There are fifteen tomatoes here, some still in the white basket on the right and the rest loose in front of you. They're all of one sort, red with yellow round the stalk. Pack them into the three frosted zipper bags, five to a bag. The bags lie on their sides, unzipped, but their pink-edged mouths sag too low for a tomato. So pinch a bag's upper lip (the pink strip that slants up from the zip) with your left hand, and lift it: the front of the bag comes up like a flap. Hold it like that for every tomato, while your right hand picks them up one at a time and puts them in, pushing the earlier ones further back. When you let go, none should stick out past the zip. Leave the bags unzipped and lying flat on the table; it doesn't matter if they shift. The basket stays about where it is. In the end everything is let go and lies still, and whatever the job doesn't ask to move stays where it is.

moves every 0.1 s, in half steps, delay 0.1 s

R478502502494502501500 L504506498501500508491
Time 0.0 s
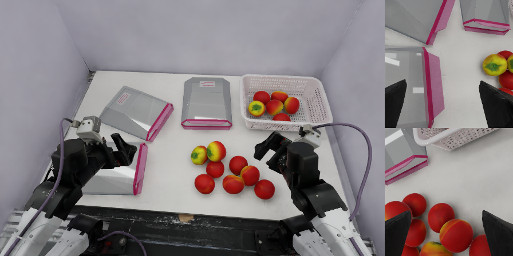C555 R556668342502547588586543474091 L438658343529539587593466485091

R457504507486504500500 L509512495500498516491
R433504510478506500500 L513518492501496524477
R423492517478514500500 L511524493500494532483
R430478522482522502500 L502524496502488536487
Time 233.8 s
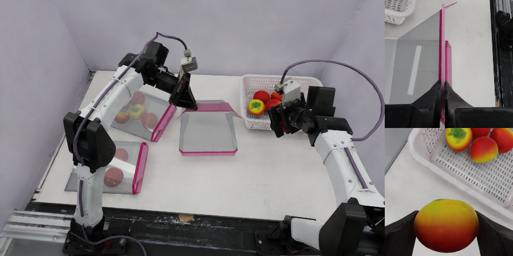C555 R568661367479565574590483541069 L498648374589542483498467406004

R454510471511528509490
R455514475513532509490
R440524469511532509490
R455518475511528509490
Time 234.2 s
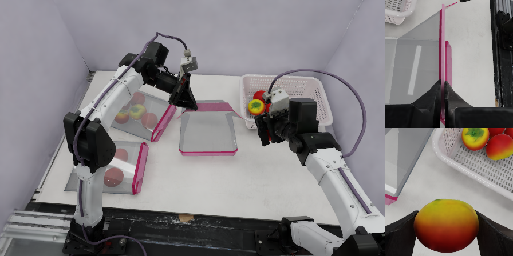C555 R557663361481562576592485535069 L498648374589542483498467406004

R464512482513534509490
R462514484513536511490
R447522476513536511490
R460518480513532511490
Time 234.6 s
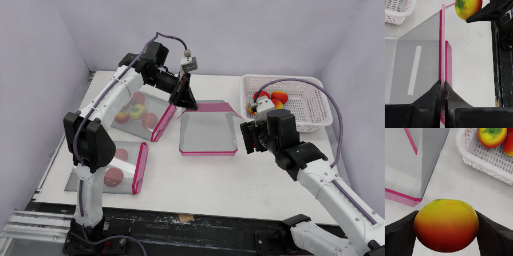C555 R543666355483559579594488530069 L498648374589542483498467406004

R466516488515536510490
R465516492515538512490
R450522488517538512490
R460524488513532511490
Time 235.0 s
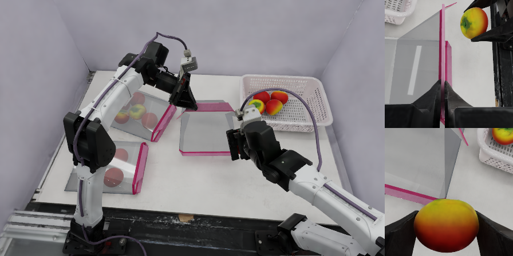C555 R532669351485556582597490524069 L498648374589542483498467406004

R467528494513536509490
R466526498515538510490
R449530498517538510490
R459522497515532510490
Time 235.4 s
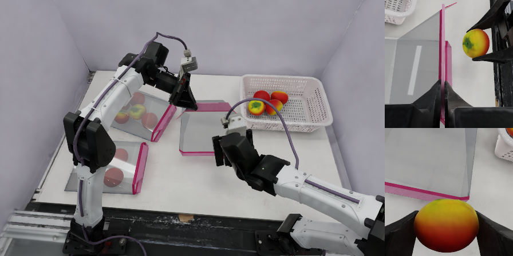C555 R522674348490554583598492517069 L498648374589542483498467406004

R461514510520534514490
R456504523524534517490
R437508527528532517490
R450500522524526515490
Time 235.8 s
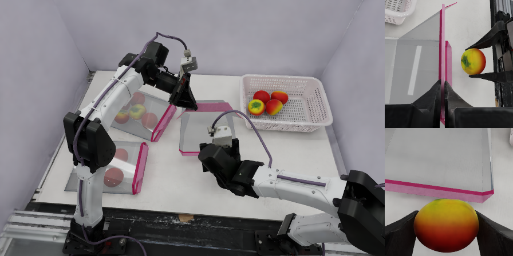C555 R513681347496553585599492510069 L498648374589542483498467406004

R469494548530524517490
R486488572536524516490
R487490584538522514490
R500498593539518508490
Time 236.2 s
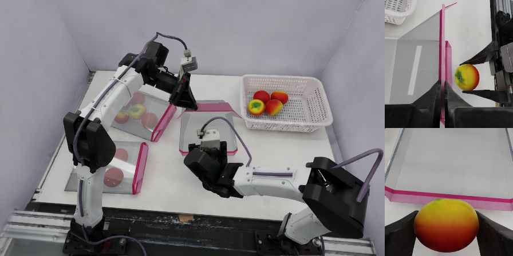C555 R505684350496547588600497506069 L498648374589542483498467406004

R511492599541516505490
R518488591537514504490 L499496494
R525498582534512500490 L499496492
R524498568530508499490 L499496492
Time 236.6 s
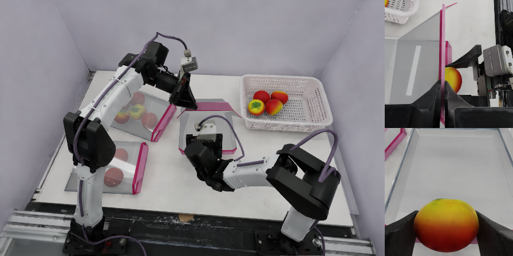C555 R503686364499534594600500501069 L498648375589543485499469405004

R521498560528506499490 L499496492
R522498550522506500490 L499496494
R519498540518504500490 L499496494
R516496532516504502490 L499496494
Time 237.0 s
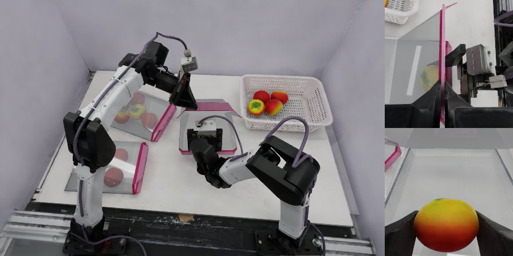C555 R504688374501522597600499499069 L498648375589542485499468405004

R513496529514504502490 L500496496
R511494525512504503490 L500498496
R511494523510504501490
R510492519508504501490 L500498496
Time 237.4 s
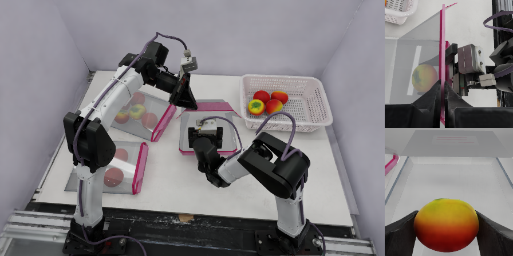C555 R505689378501518598600499499069 L498648374589542484498468405004

R510492517506504501490 L500498496
R510492515506504501490
R511492511504504504490
R511492505504504504490
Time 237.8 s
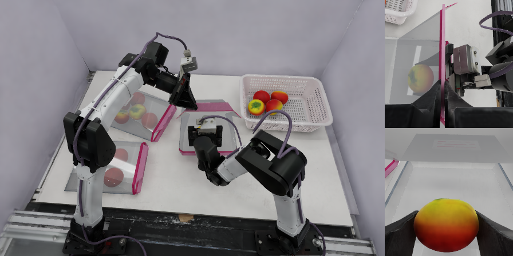C555 R504689380500516599600498500069 L498648374589542484498467405004

R512492501504506504520
R512490499504506504520
R512490499504506504519
R512492499504506502500
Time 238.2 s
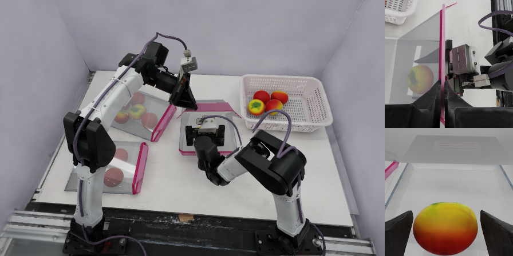C555 R504689380500516599600498500086 L498648374589542484498467405004

R512494499504506502500
R512494499504506502500
R514496498502506502500
R514500496
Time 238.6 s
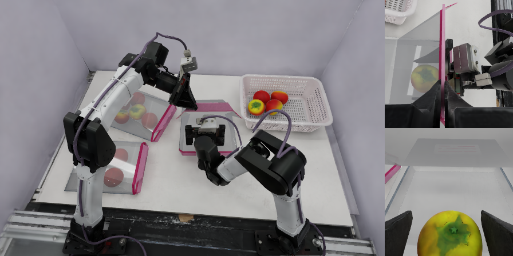C555 R504688381500515599600499500088 L498648374589542484498467406004

R512502497
R511504495
R507504495
R506504495
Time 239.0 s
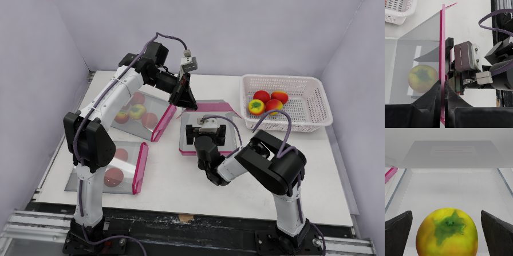C555 R505688381502514599600499498088 L498648374589542484498467406004

hold
hold
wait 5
R498488480492500501500
R497478460486500502500
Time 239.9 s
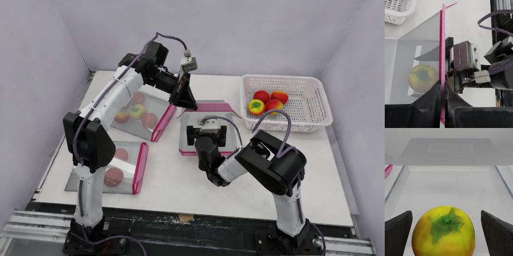C555 R506688380503514599600499497088 L498648374589542483498467406004

R499466436476500501500
R497462418470500501500
R496478408463500496500
R509494404459502493500
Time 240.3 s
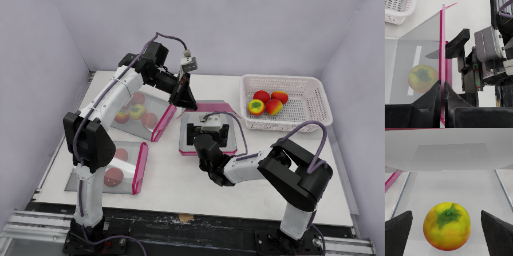C555 R505678373501520598600504498088 L498648374589542483498467406004

R520502407456504489500
R524492409459504491500
R521490435469506491500
R538488441473506493500
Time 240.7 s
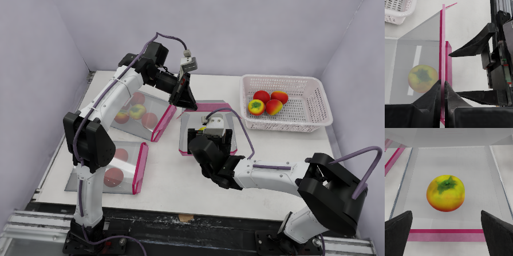C555 R506675360500536593600504498088 L498648374589542483498467406004

R556488447475508493500
R570480444473508495500
R550480458480506498500
R555482468482506498500
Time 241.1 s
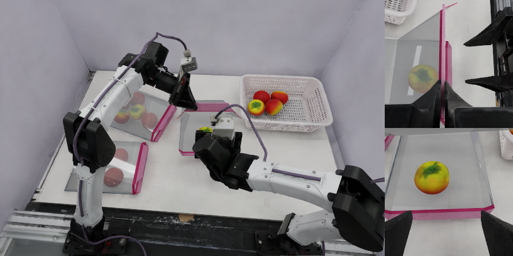C555 R513672353503544590600503495088 L498648374589542483498467406004

R564490477484506498500
R582486481484508498500
R564486483488506501500
R567494484486506500500
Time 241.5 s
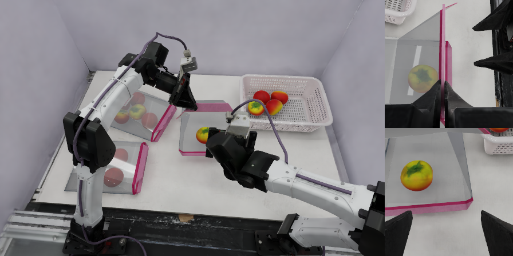C555 R523665350506548588599507490088 L498648374589542483498467406004

R571506486481504496500
R587508490477508497500
R565508489481504494500
R560506495479502496500
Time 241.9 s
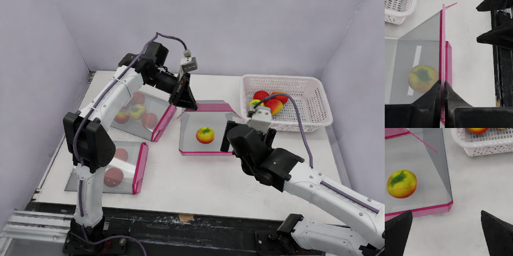C555 R534661350509550586598511483088 L498648374589542483498467406004

R557504506476502499500
R572494518474506503500
R550484514482504502500
R533476528483502508500
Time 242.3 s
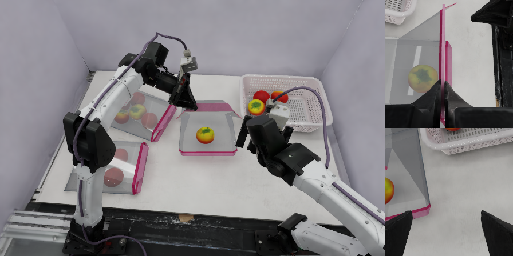C555 R548661351517557580595511472088 L498648374589542483498467406004

R527480539481502508500
R541478558477510513500
R542482572475514513500
R529488575476514517500
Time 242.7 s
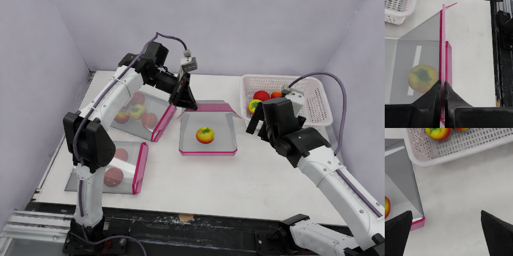C555 R556657358521563575592514463088 L498648374589542483498467406004

R519494574476512517500
R513506577476516519500
R511514579476520521500
R509518579478520521500
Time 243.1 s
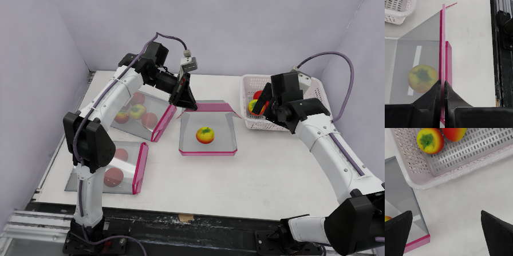C555 R561655371523571567587516453088 L498648374589542483498467406004

R507530578478522521500
R502540574478524521500
R501546576478524521500
R498538553482518516500
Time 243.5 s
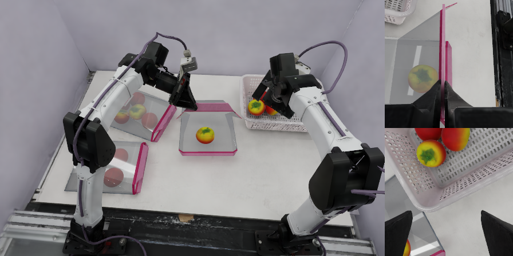C555 R563659384525578558579518442088 L498648374589542483498467406004

R495544547482518516500
R493548545482518516500
R491554563482522516500
R493552549483518514500
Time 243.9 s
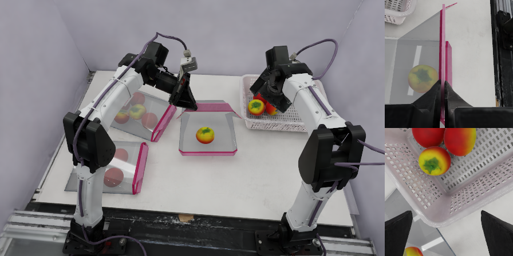C555 R563664393524583551572519434088 L498648374589542483498467406004

R492560539483516514500
R491556529483516512500
R492548537487514512500
R492548537487514512500
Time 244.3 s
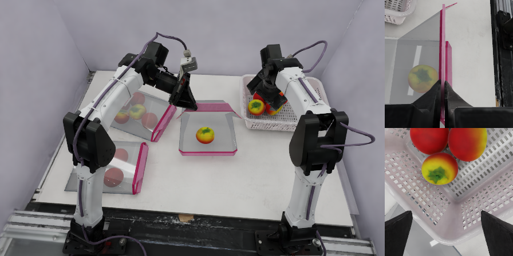C555 R562671400524586545567519428088 L498648374589542483498467406004

R493548523485512510500
R494540517487510510500
R495532513489508507500
R497530508489506507500
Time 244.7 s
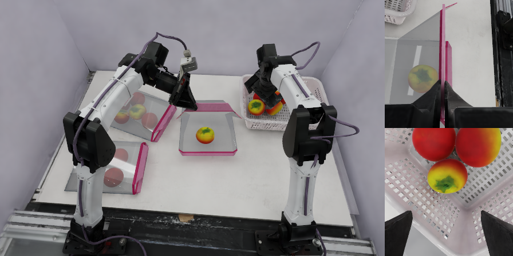C555 R561677406524588541562519424088 L498648374589542483498467406004

R497530508489506507500
R497530508489506507500
R497532508489506505500
R497532506489504505500
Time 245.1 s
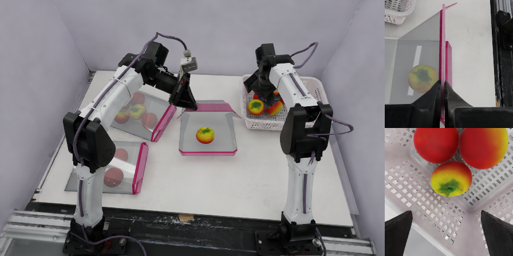C555 R561679409523589539559519422088 L498648374589542483498467406004

R498528500491504505500
R500522496490502503500
R499518494492502503500
R499518494492502503500
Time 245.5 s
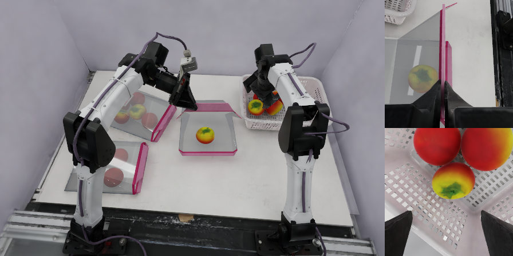C555 R560680410523590538558519421088 L498648374589542483498467406004

R499518494492502503500
R499518494492500503500
R500516496492500503500
R500514496494500503500
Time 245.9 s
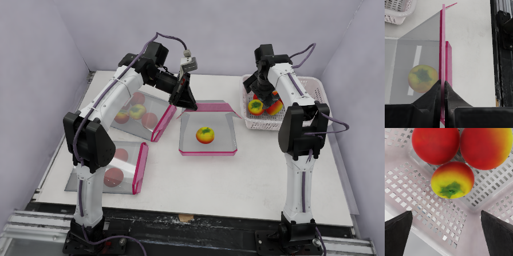C555 R560681409523590537558518420088 L498648374589542483498467406004

R500506498
hold
hold
R500496502
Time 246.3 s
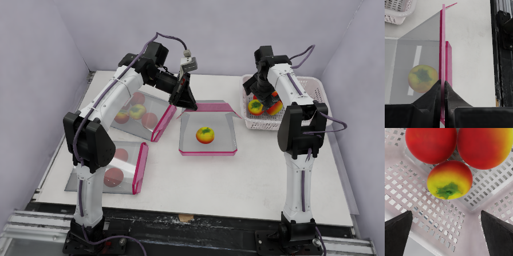C555 R560683409522591534557517420088 L498648374589542483498467406004

R500496502
R502496502
R500496502
R500496502
R500496502
R500496502
hold
R502508504
R505518507
R510540513
R512562519
R514584519
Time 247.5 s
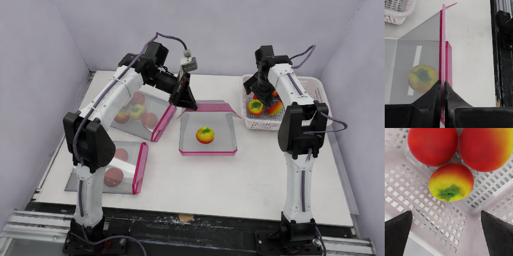C555 R561683410522591536557518420088 L498648374589542483498467406004

R514596521
R512592517
R508578515
R505562511
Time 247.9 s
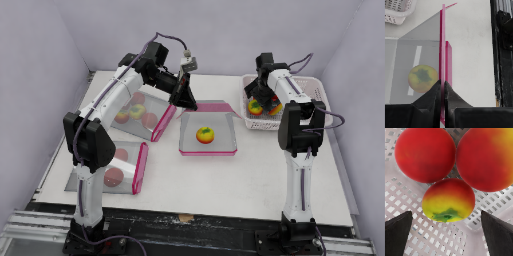C555 R563693412522591535555518419088 L498648374589542483498467406004

R503550512
R503546506498494498500
R502546502496494498500
R502542498494496499494
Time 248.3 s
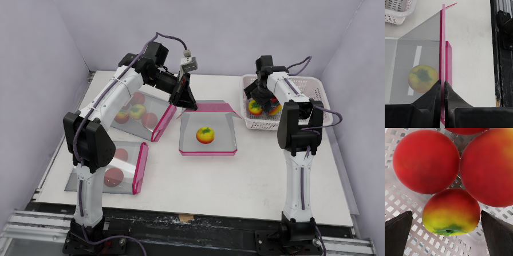C555 R564697415522590537555519419088 L498648374589542483498467406004

R501540494494496499494
R501536492494496499460
R501530494494496499460
R501528494496496498463
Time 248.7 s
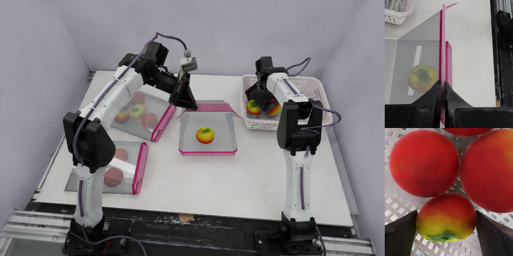C555 R564698415522591536555519419073 L498648374589542483498467406004

R501528492494496499467
R501502492496496498467
R501474492496496498468
R501426490
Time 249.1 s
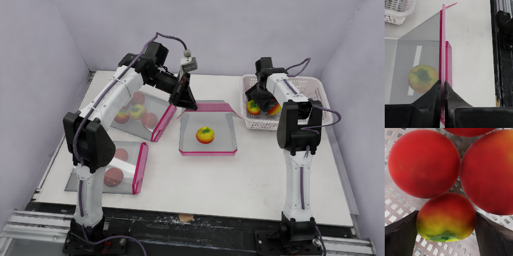C555 R564699415522591536556519420069 L498648374589542483498467406004

R499380490
R495342489503490494490
R491332475509484489490
R487368455504480485490
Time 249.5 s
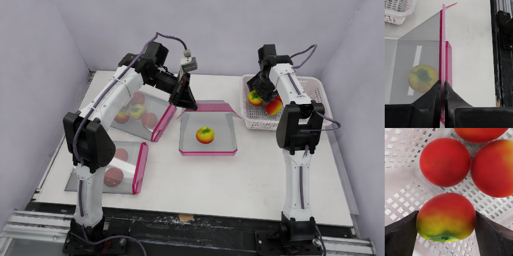C555 R564686417521590539557521421069 L498648374589542483498467406004

R488380449504478483490
R488388467511484487490
R490402479513488488490
R492424487513494490490
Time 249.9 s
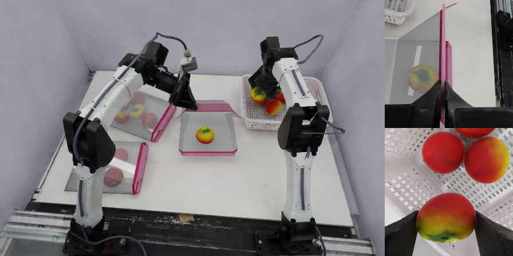C555 R564675413521589540565518426068 L498648374589542483498467406004

R495438491511496493490
R495442493509498493490
R493442493509498495490
R493444493509498495490
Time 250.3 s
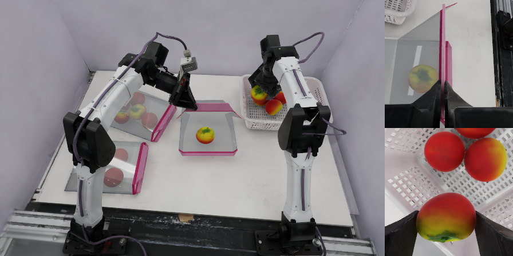C555 R564673412522589541567517427068 L498648374589542483498467406004

R496452496510500497490
R500468500508500497490
R502490502
R502508504
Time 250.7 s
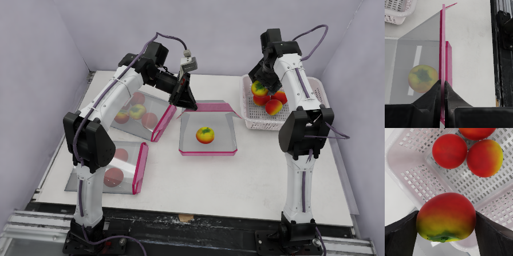C555 R562665411523586545568519429068 L498648374589542483498467406004

R500518504
R500516502
R500516502
R500516502
R500516502
R500516504
R500516502
R500516502
R504510481500498500490
R509506459502494498490
R514494430506490495490
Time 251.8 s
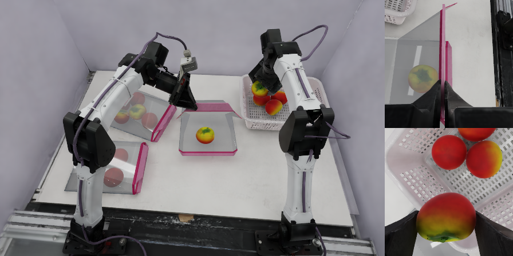C555 R563665411524586546568519429068 L498648374589542483498467406004

R517444424520486496490
R517410434534486496490
R513408436538484496490
R513432434532484494490
